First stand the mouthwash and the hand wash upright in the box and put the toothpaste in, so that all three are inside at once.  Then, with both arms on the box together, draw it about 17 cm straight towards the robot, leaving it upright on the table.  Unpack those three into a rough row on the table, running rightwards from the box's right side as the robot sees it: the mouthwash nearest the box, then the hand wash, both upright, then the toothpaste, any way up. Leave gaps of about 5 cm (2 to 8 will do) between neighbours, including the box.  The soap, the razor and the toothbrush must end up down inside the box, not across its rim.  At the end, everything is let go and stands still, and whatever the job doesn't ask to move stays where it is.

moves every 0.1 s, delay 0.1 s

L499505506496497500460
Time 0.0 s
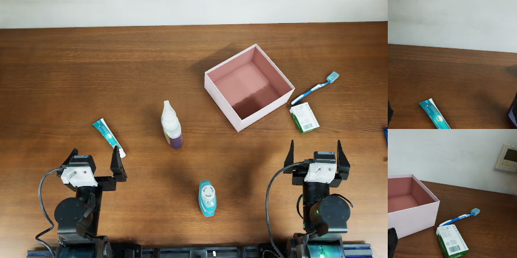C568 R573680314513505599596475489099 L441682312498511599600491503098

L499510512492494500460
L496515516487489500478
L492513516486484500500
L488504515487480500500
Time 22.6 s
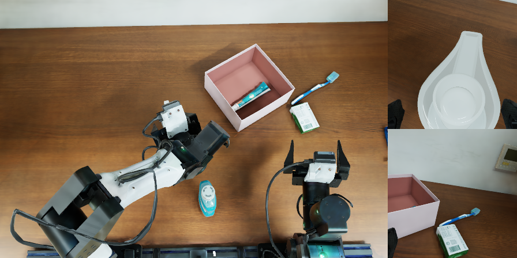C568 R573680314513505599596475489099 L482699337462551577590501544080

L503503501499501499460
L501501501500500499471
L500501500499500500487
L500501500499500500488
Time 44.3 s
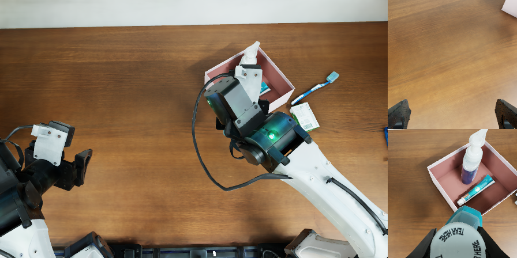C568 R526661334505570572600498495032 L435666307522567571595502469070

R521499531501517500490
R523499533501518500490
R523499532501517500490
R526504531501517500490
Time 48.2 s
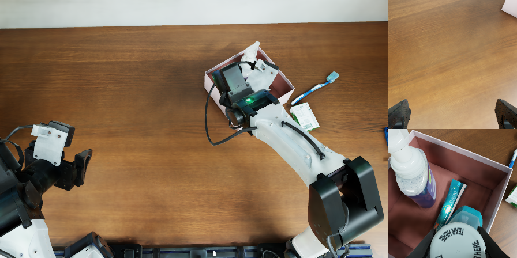C568 R543691354535570562587500451032 L435666307522567571595502469070

R500503500500500499529 L515501516500500500471
R501504499499500499518 L523503524500499499485
R502505497 L526509527498496497500
R502505497 L524515526495494496500
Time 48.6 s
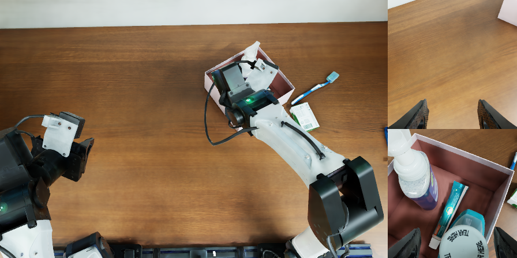C568 R542690354535569564587501451059 L441663313524563574593506465041

R500500495498499499500 L523521526493492496500
R499494493498498499500 L523521527494492497500
R498489491498497499500 L524520528494493498500
R499487492498497500500 L515518519495493498500
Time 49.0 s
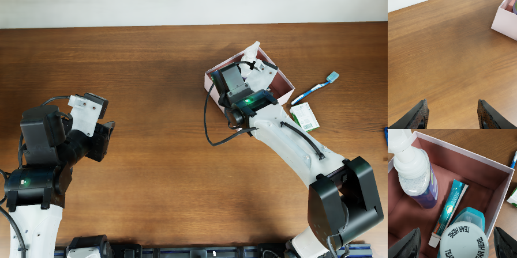C568 R542691354535570563588500452059 L451666323525564572593503465041

R501480498499494501500 L515517521496496499500
R502474503500491502500 L520512525498500500500
R503471506499488503500 L527514529497503500500
R502474507499490503500 L521507522
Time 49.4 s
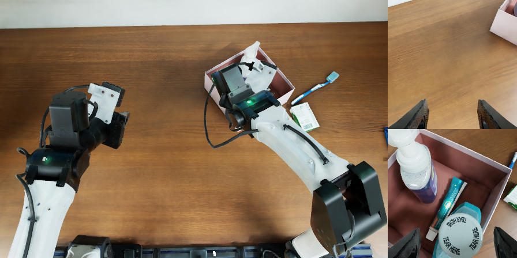C568 R542688352532571563590498457059 L458671331525567569594501465041

R504477512499488503500 L521500524501504500500
R506481515498485503500 L524498528502507500500
R509481518497483503500 L530502533502509500500
R504480515499485503500 L524503523501508500500
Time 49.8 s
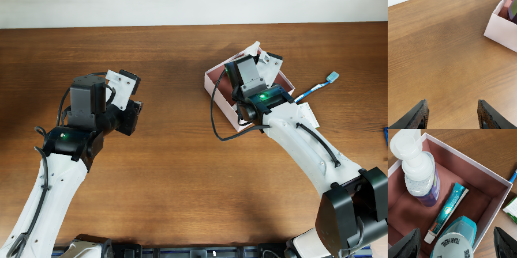C568 R545686355526573563594497465059 L465674340529569567592500460041

R501480515499484504481 L526503522501510501500
R502482515499482504481 L530501526502513500500
R505482518499481504490 L537503532502516500500
R502484514499484503500 L530503522501513500500
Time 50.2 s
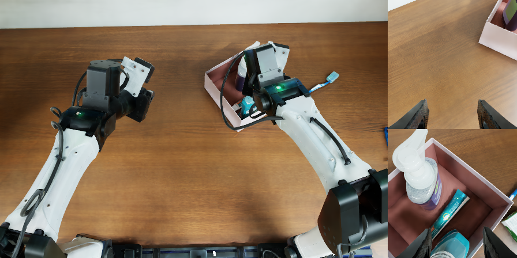C568 R549684360517575564597497477041 L471676348533569564588501453041

R500486514499483503500 L532501521501514500500
R501490515498482503500 L535498524502515500500
R505493517497480502500 L540500528502517500500
R501497514496483502500 L533504518500514500500
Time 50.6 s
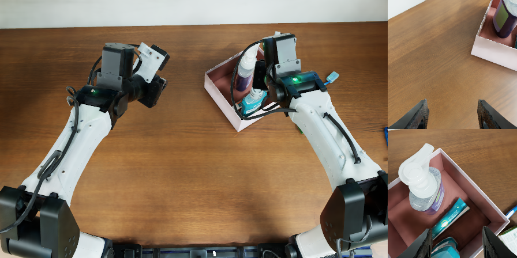C568 R552680364508575565599499490041 L480677358540569560582501443041

R500500513495482501500 L533503517500514500500
R501500513495481502500 L536500520500515500500
R506499516496480502500 L542499525501517500500
R508498517496478502500 L544502524500517500500
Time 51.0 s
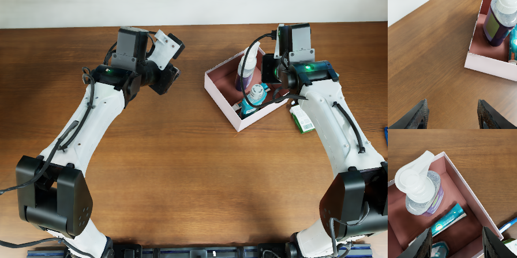C568 R555680368500578562600497504041 L488678366546570554575501434041

R508498518495475501500 L544501524501517500500
R506498516496477502500 L539500519501514500500
R506502515497476502500 L539501519501514500500
R506506513497475502500 L541504519501513500500
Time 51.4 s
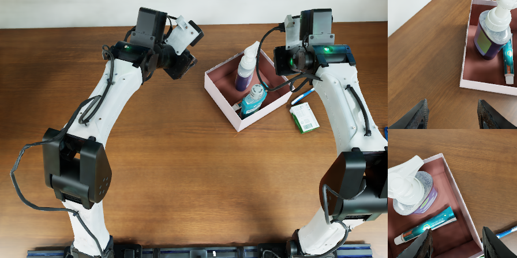C568 R561680373490582557598497521041 L499678375552571547566501425041

R503505510498480502500 L533504514501511500500
R500512508498480502500 L532511511500510500500
R497517507498480502500 L532512512500509500500
R498521507498480502500 L534516514500508499500
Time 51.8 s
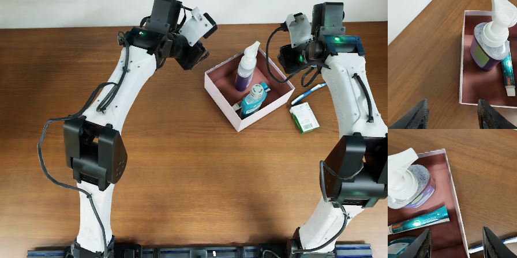C568 R563684376482584551592497538041 L507679381555571543560502420041

R498524505497482502500 L533523511499506499500
R497521503498486503500 L529525507499505499500
R496516504500490504500 L524524505499504499500
R496510503501493504500 L519516503500503499500
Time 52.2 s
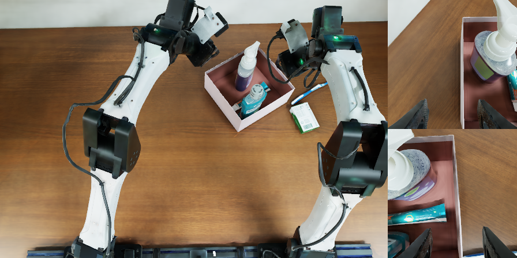C568 R564692378477586546586496551041 L514686386557572541557502418041

R497513501499495505500 L517513502
R498518497497497505500 L516512501
R498521497496498505500 L516513501
R498520495496498505500 L515515499
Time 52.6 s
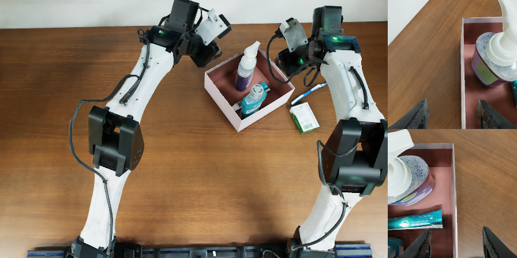C568 R564693380475584548584494553041 L516688387557571541556503417041

R498516496496498505500 L514517499
R498513495496498505500 L513515499
R498511496496498505500 L513515499
R498511496497498505500 L512517498
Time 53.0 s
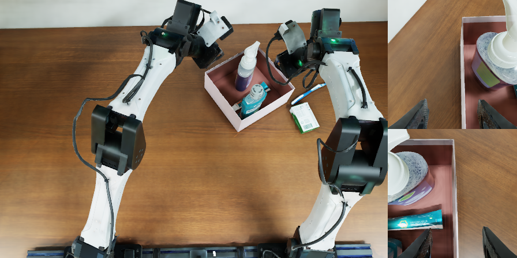C568 R564694380475584548584495553041 L518690388558570541556503417041

R498511496497498505500 L511518497
R498509496497498504500 L510518496497501500500
R498506497498498503500 L510517495497501500500
R498502498 L510517495497501500500
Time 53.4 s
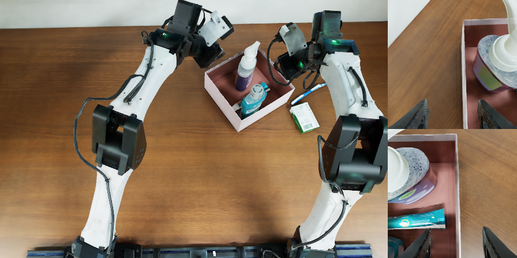C568 R563697379472584546584498554041 L518691389558569542556504417041

R499501498 L509517494496501501500
R500501498 L509518494496501501500
L508516494497501501500
L504510496
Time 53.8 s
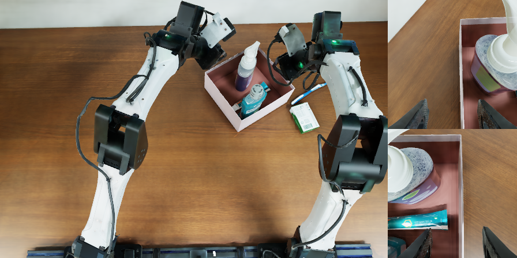C568 R563697379470584545583500555041 L520693388558570541555503416041

L501504499
hold
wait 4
R501508501 L501510502
R501517503500501499500 L504519503499500500500
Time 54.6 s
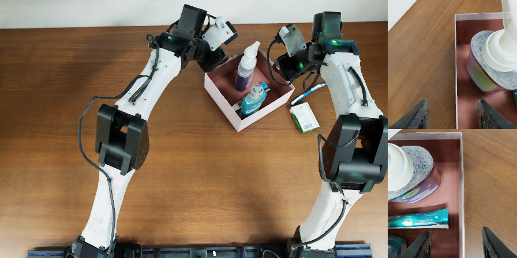C568 R563697378470584545583500555041 L521695388558570540555502416040

R501522505 L505527501
R501523505 L506529500497501501500
R501517504 L505520498
R501513504 L505513499
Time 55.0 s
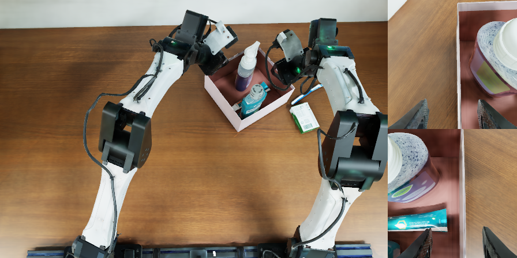C568 R563704379470585544583501555041 L522702389558571539555501416040

R501510505 L505509500
R501510505 L505510500
R500509504 L504510499
R500508504 L503510498
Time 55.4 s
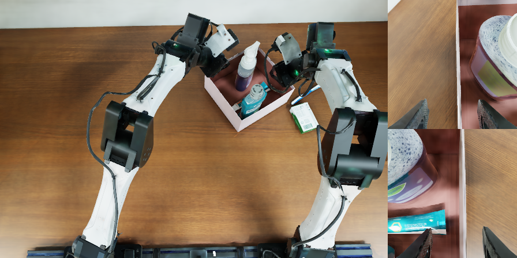C568 R563707379470585544583501555040 L523705389558571539554502416040

R500508505 L503509499
R500509505 L503510499
R499510504 L504511498
R499507503 L503509498
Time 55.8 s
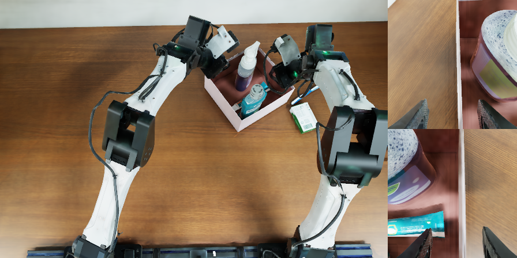C568 R563710380470584544583501555040 L523707390559571539554502416040

R499504503 L503506497
R500501504 L502503498
R500501504 L502502498
R500501503 L502502498
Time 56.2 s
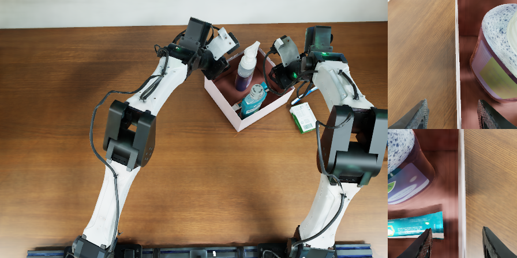C568 R563711380470584544583500555040 L524709390558571539554502416040

R500501502 L502502498
L501502498
hold
hold
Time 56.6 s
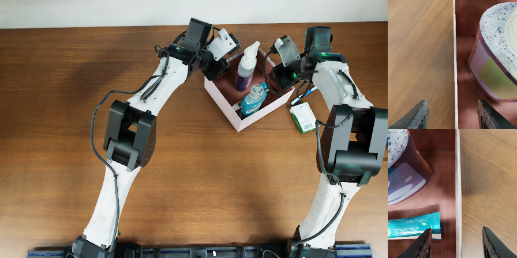C568 R564711380471585545584499555040 L524709389558571539554501416040

hold
hold
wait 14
R500499501500501500460 L500498500500500500460
R500498501500501500460 L500498501500500500460
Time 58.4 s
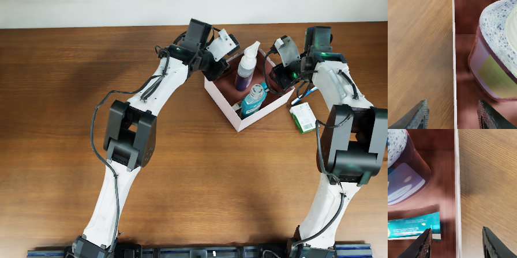C568 R564711380471585545584500554028 L524710389558572538554501416028

R500499501500501500486 L500498501500500500485
L499500501
hold
L499500501
R499497493 L497498494
R497496486 L495497486
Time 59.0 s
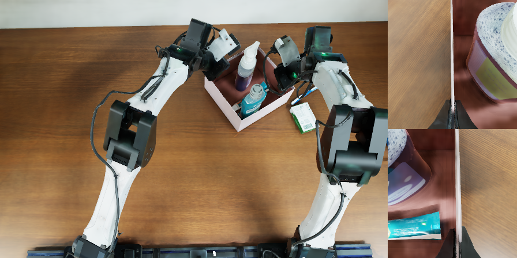C568 R563711380471585545584500554004 L524709389559571538554501416003

R496496473 L494497474
R497496460 L496497464
R499497453497501500497 L499498458
R501497452 L501498456
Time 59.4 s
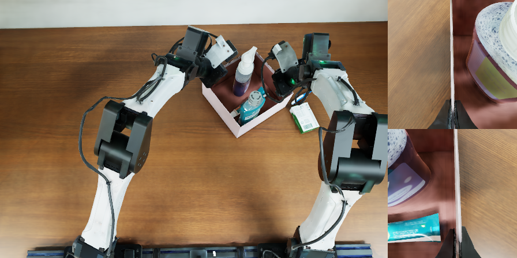C568 R561711374471584546584499555004 L522709382558571540555501417003

R503497453 L503498456
R503497452 L503498456
R503497452 L505498456
R504497452 L506498455
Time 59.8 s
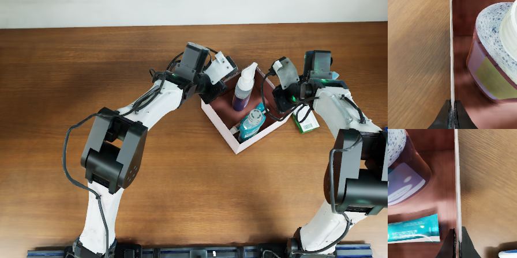C568 R561711361471585544584500555004 L522709369558571540555502416003

R503497466 L505498469
R503498469 L505499471
R502498471 L504499473
R503499467 L505501470
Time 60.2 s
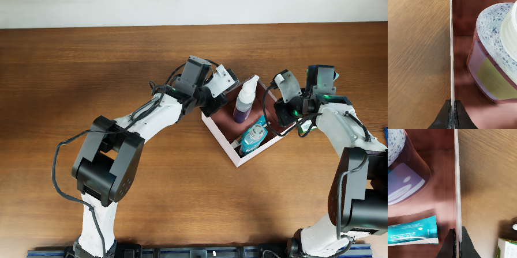C568 R561711352471585544584500554004 L522709360558571539554502416003

R503499475 L505500478
R502500478 L504501481
R501500479 L504501481
R502500478 L504502480
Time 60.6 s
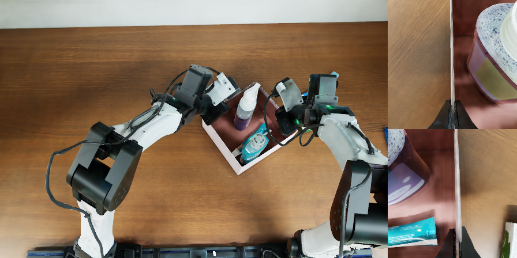C568 R561711346472585545584500554004 L522709355559571540555502416003

R502501478 L504502481
R501501479 L504502483
R501502480 L504503483
R501502480 L503503483
